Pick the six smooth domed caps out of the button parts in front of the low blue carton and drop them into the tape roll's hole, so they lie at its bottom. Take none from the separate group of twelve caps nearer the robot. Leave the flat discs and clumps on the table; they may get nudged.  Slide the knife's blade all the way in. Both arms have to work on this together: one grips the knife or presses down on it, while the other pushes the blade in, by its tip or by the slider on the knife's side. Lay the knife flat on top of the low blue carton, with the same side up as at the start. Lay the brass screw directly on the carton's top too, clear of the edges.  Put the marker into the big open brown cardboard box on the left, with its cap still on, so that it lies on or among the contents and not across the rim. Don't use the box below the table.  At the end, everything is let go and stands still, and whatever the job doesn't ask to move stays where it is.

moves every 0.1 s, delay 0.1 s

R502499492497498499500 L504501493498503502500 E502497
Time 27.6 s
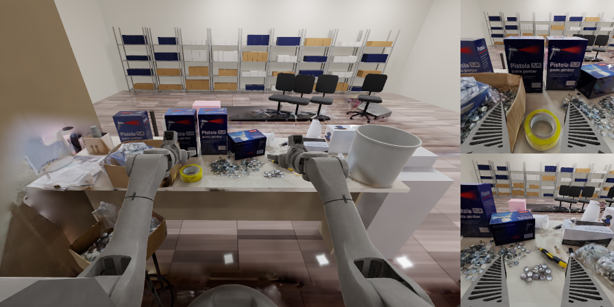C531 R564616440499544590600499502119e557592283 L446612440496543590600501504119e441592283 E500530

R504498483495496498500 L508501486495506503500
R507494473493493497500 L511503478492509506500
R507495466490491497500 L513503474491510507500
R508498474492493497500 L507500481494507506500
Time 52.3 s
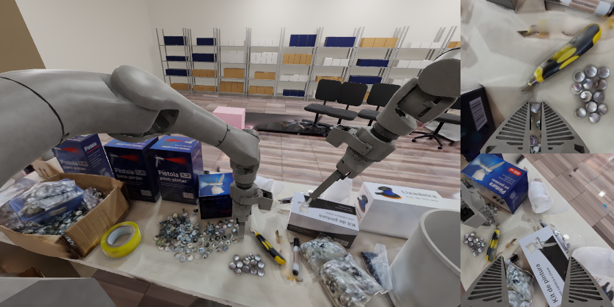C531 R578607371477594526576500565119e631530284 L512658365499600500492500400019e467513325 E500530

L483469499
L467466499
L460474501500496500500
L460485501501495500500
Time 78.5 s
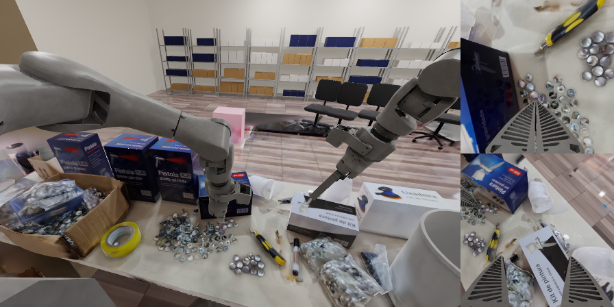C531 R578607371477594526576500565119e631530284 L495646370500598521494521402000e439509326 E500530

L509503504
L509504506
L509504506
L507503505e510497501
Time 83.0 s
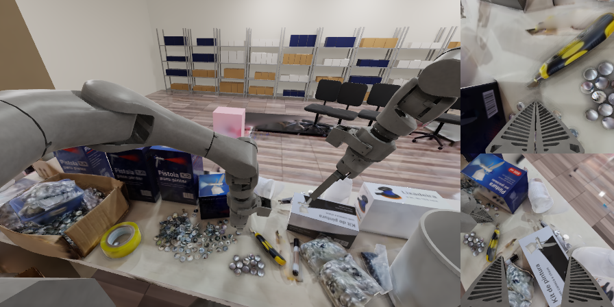C531 R578607371477594526576500565119e631530284 L510657366500598520494520402000e455517327 E500530

L500494503494501500529
L500495505490500500518
L499496504488500501500
L500496506491500501500
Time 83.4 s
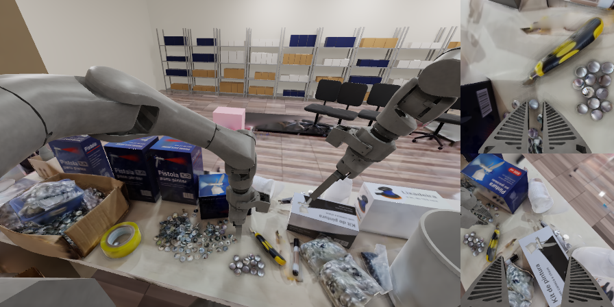C531 R578607371477594526576500565119e631530284 L510656366500600506493506400027e459514327 E500530

L500496505493500501500
L500498504497500501500
L500498504
L499499502
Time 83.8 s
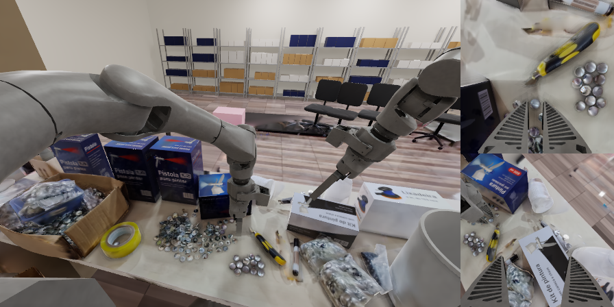C531 R578607371477594526576500565119e631530284 L510656366499600499493499400027e464514326 E500530

L498499502
L498499502
L499499502
L499499502
L498500501
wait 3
L500502501
L500505500
L500507499
L501507498
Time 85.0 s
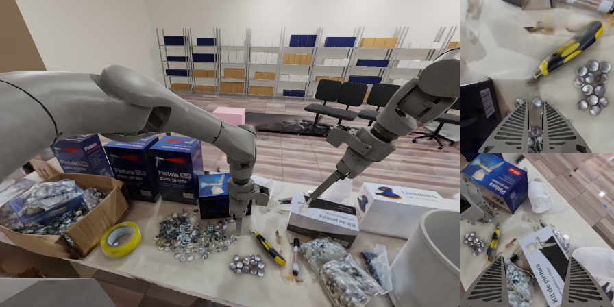C531 R578607371477594526576500565119e631530284 L509656367499600500494500400027e464514326 E500530

L502506498
L503505498
L503504498
L503504499
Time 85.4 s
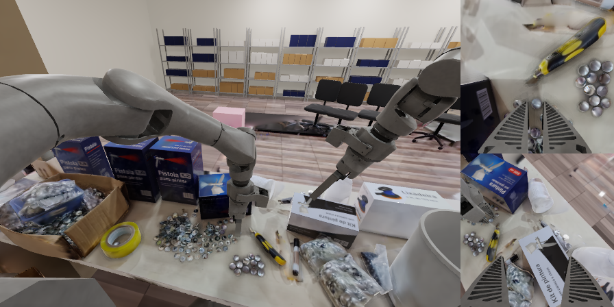C531 R578607371477594526576500565119e631530284 L509658367498600500494500400027e464515326 E500530

L502504499
L502503498
L502503498
L502502498
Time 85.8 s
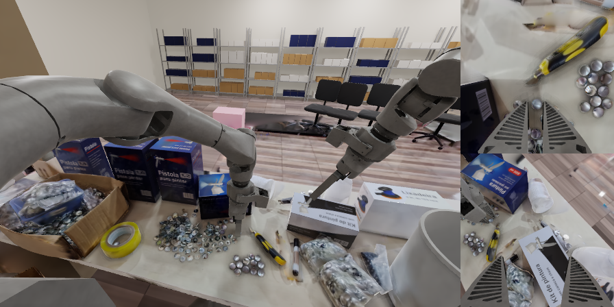C531 R578607371477594526576500565119e631530284 L509659367498600500494500400028e464516326 E500530

L502502498
L503502498
L503502498
L502501499
L502501499
L502501499
L501501499
L501501499
L502501499
L502501499
L501501499
L501501499
L502501499
L502501499499501499495
L501501499499501499495
L501501498500500499492
L501501498500500500492
L500500499499500500492
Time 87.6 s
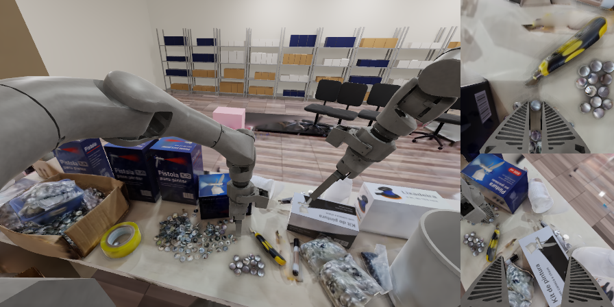C531 R578607371477594526576500565119e631530284 L510659367499600500493500400021e464516326 E500530

L500500500499500500492
L501500500500500500495
L501500498500500500495
L500500498500500500506
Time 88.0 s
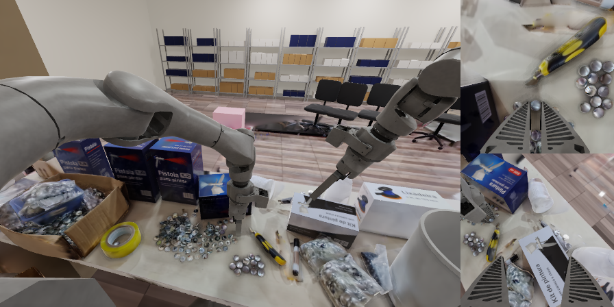C531 R578607371477594526576500565119e631530284 L510659367499600500492500400019e464516326 E500530

hold
hold
hold
L499488499
L499477499
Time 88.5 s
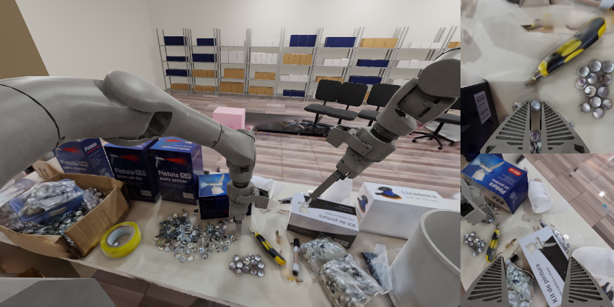C531 R578607371477594526576500565119e631530284 L510657366499600500492500400019e462514326 E500530

L482468501
L465465501
L458475503500497500500
L460486503500495500500
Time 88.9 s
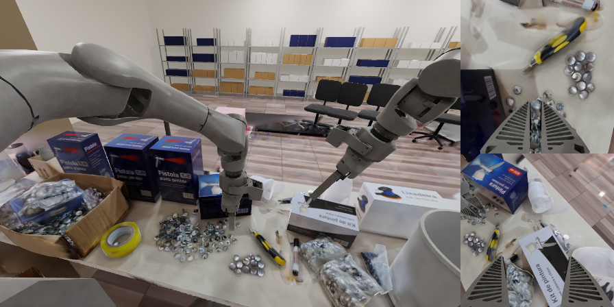C531 R578607371477594526576500565119e631530284 L502647366499600499492499400019e455506326 E500530

L462492501500494500500
L476494501501496500500e475497499
L475497501501496500500e474500498
L467500500500495500500
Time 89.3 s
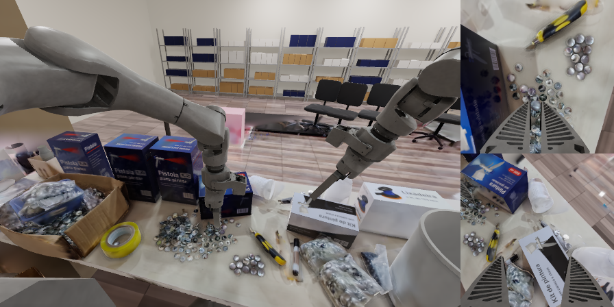C531 R578607371477594526576500565119e631530284 L490644365499600499498499400019e443502325 E500530

L460501500500494501500
L474499503501496500500
L474498503501496500500
L468499502501495500500
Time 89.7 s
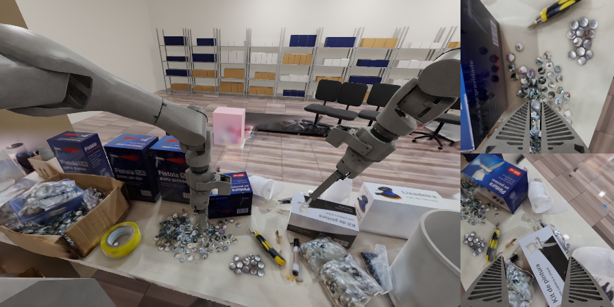C531 R578607371477594526576500565119e631530284 L476644364499600498506499400019e432501323 E500530

L463498503501494500500
L476498503501496500500
L477498504501496500500e478502493
L469499502501495500500e474503490
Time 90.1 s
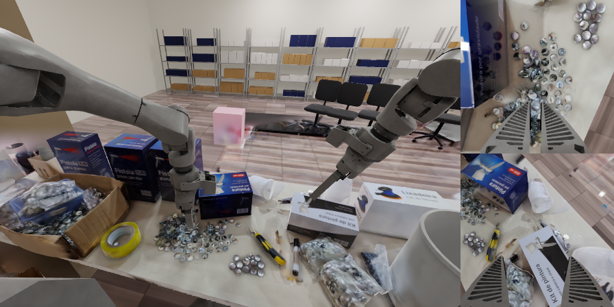C531 R578607371477594526576500565119e631530284 L466644364499600499512499401019e425501320 E500530

L461501497500493500500
L474500499500496500500
L476498503501496499500
L470499502500495499500
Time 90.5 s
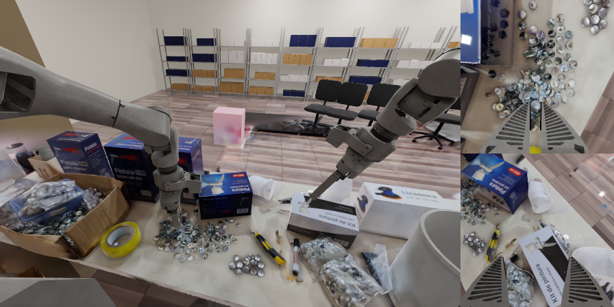C531 R578607371477594526576500565119e631530284 L454644363499600499519499402019e417501317 E500530

L463499501500494500500
L477498503501496500500
L477498502501496500500
L469498501501496500500
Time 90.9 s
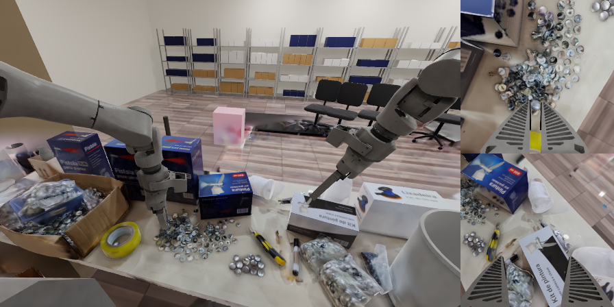C531 R578607371477594526576500565119e631530284 L442644363499600499526499403019e410501312 E500530

L464498501501494499500e477503484
L478498502501496499500e484504489
L477500500500496500500
L469500500500496500500
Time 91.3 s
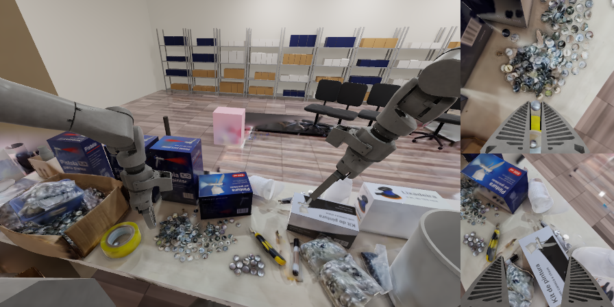C531 R578607371477594526576500565119e631530284 L430644362499600499532499405019e404501307 E500530

L462499501500494500500
L476498503501496499500
L479501503
L477503501501499500500
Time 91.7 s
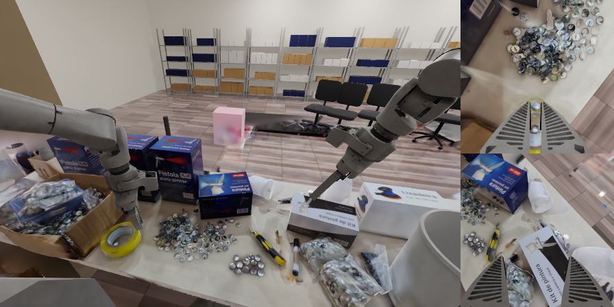C531 R578607371477594526576500565119e631530284 L419644362499600499538499407019e399502304 E500530

L477502501
L482502502
L485502502
L490501502
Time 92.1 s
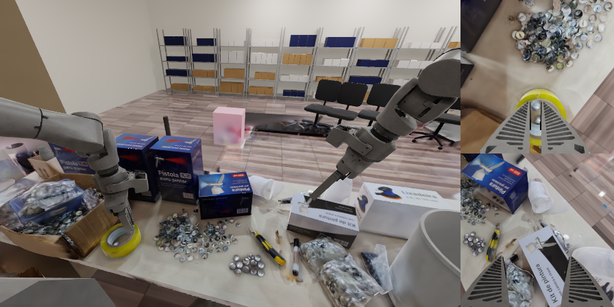C531 R578607371477594526576500565119e631530284 L411645361499600499539500408019e397503301 E500530

L492500502
L492501501e495505496
L492501501e495505496
L492503498
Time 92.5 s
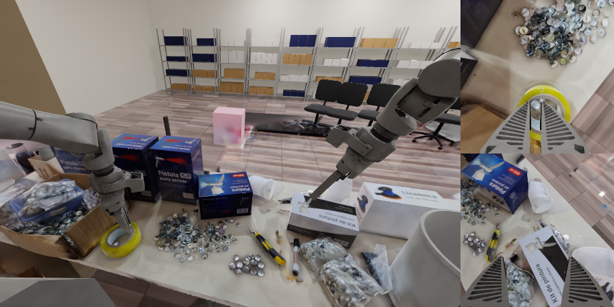C531 R578607371477594526576500565119e631530284 L408645362499600500539500408019e396503300 E500530

L493503499
L493503500
L494502500
L496502500
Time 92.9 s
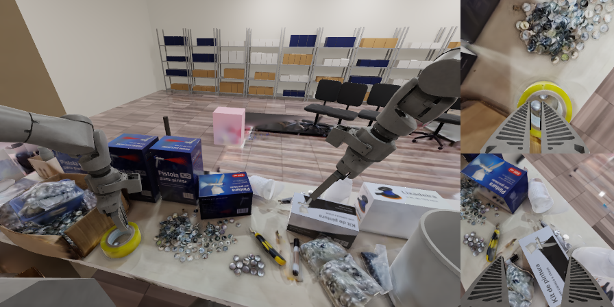C531 R578607371477594526576500565119e631530284 L405646362499600500539500408019e395504299 E500530

L498501500
hold
hold
hold
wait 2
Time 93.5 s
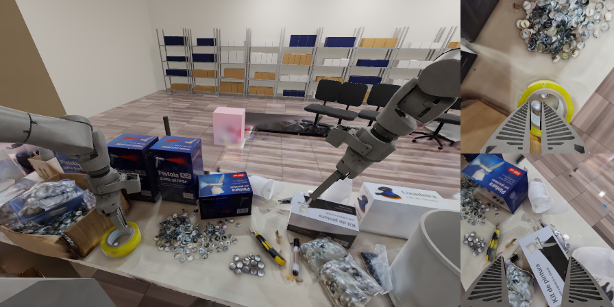C531 R578607371477594526576500565119e631530284 L405646362499600500539500408019e395504299 E500530

hold
L500501500500499500514
L500501500500499500509
L500500500
hold
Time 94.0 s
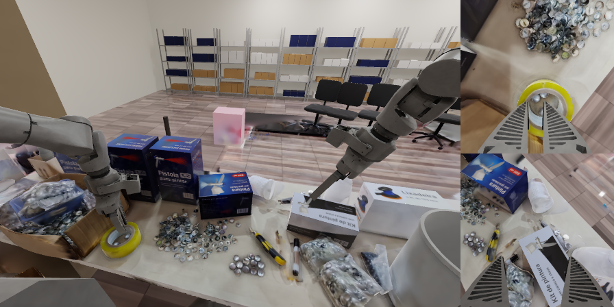C531 R578607371477594526576500565119e631530284 L404647361499600499539500408028e395505299 E500530

hold
hold
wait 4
L511497502
L523493504
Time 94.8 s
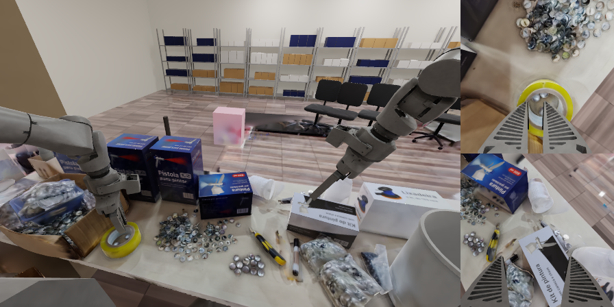C531 R578607371477594526576500565119e631530284 L405646362499600500540500408028e395504299 E500530

L531493504500502500495
L534495503500503501495
L536497502500503501492
L522499500500503500492
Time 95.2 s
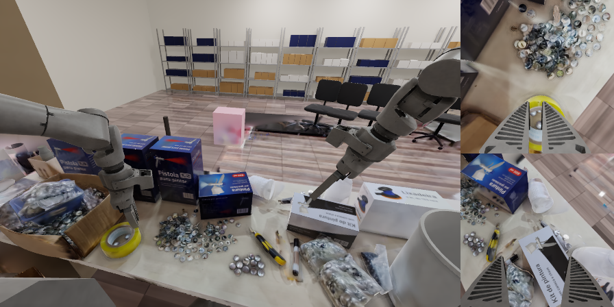C531 R578607371477594526576500565119e631530284 L419643364499600501538501407021e398503303 E500530

L521502499500505500492
L530503500501506501493
L538503499502507501494
L524504497501505501495e504506506
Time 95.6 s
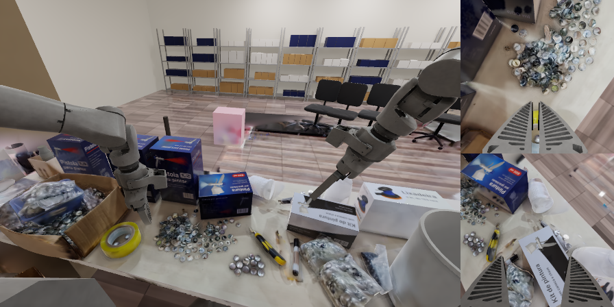C531 R578607371477594526576500565119e631530284 L431643365499600503531504405008e402502306 E500530

L524503497500505500495e505507507
L529505497501506501500
L536505499502508501500
L525504496500506501500
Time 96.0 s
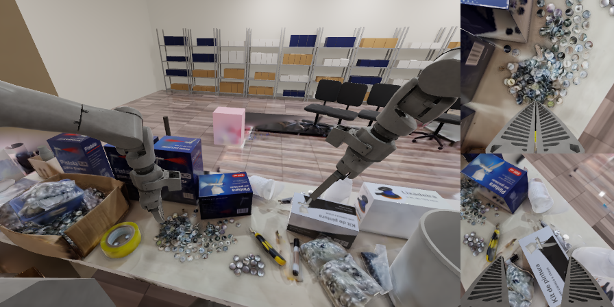C531 R578607371477594526576500565119e631530284 L440643366499600506525506403000e404504309 E500530

L525504497500505501500
L532503499502506501500
L537504498502508500500
L525504497501506500500
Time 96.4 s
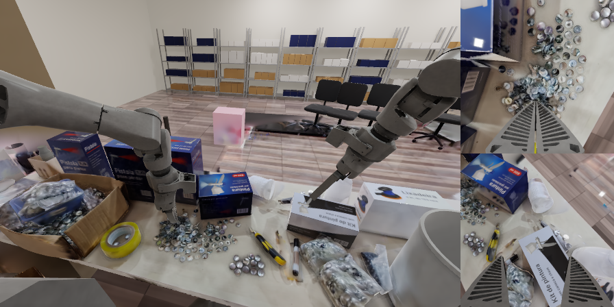C531 R578607371477594526576500565119e631530284 L452643366499600509517509402000e410505313 E500530

L525504498501505501500
L532503498501506501500
L538504497501508501500
L525504498501505500500
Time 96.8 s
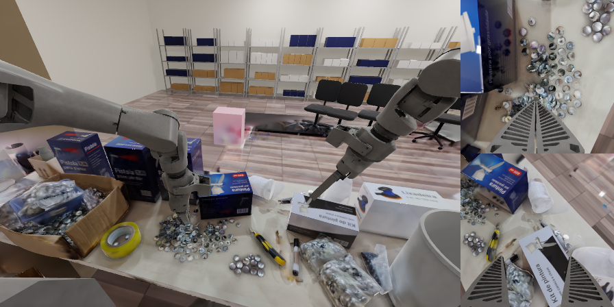C531 R578607371477594526576500565119e631530284 L466644366499599511508511401000e416506318 E500530

L525504498501505500500
L531504499501506501500
L538504499502507501500
L526504498501505501500
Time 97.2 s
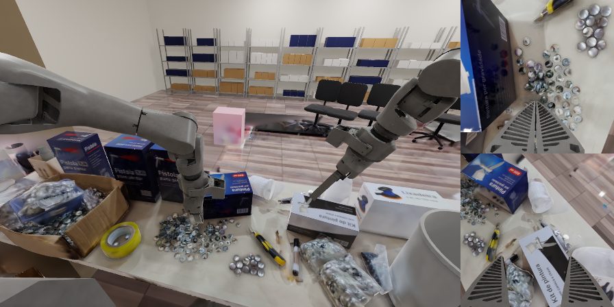C531 R578607371477594526576500565119e631530284 L476644367500599514502514401000e423507321 E500530

L522505499500504500500
L523505503501504500500
L524506503501504500500
L521505503501504500500
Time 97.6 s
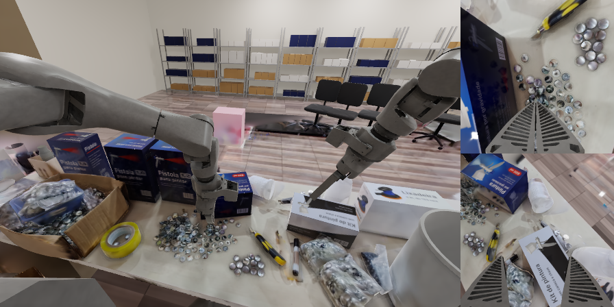C531 R578607371477594526576500565119e631530284 L485645368500599515496515401000e430509324 E500530

L517504504501503500500e518499504
L511503503e514497503
L509502504
L508503505
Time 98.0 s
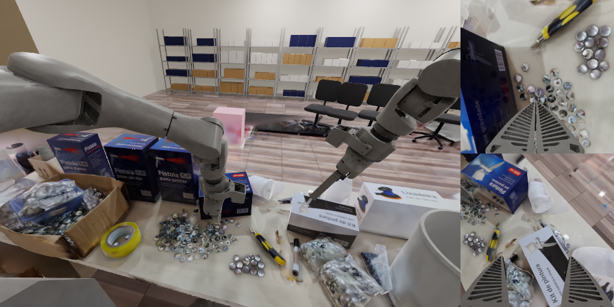C531 R578607371477594526576500565119e631530284 L490647369500599516494516401000e435509325 E500530

L507504504
L507505502
L507505502
L507505503
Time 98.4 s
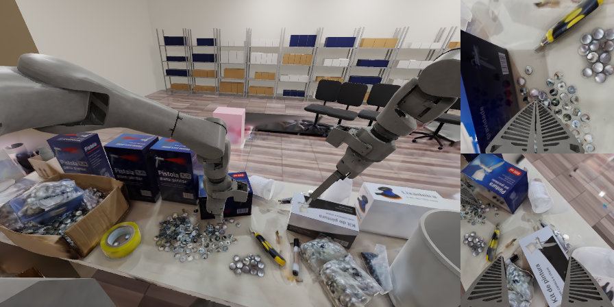C531 R578607371477594526576500565119e631530284 L493648371500599516494516401000e438510326 E500530

L506504503
L504503502
L503502501e506498501
L502502500e505498501
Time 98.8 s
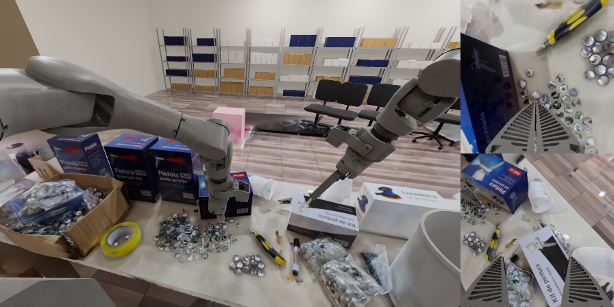C531 R578607371477594526576500565119e631530284 L493649371500599516494516401000e439510326 E500530

L503499501
L503500501
L502501500
hold
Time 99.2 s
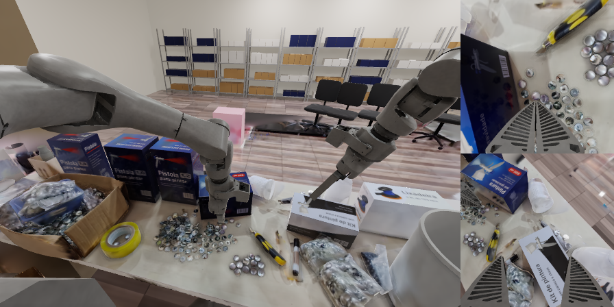C531 R578607371477594526576500565119e631530284 L494649372500599516493516402000e440510326 E500530

hold
hold
L502509503
L504518506
L504520506
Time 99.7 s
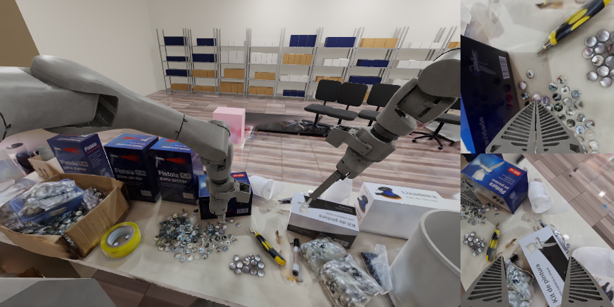C531 R578607371477594526576500565119e631530284 L495652373501599516494516402000e442511327 E500530

L504518504
L502513502
L501508500
L500505500
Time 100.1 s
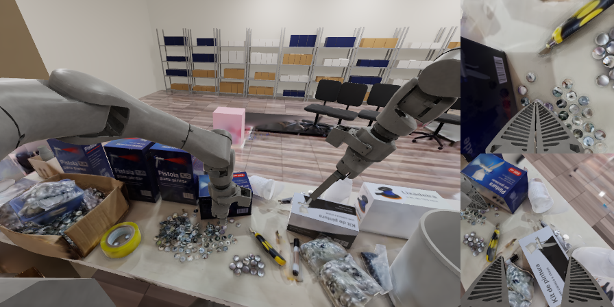C531 R578607371477594526576500565119e631530284 L496657374501599516493516401000e444515327 E500530

L500503501
L500503502
L500503502
L499503501
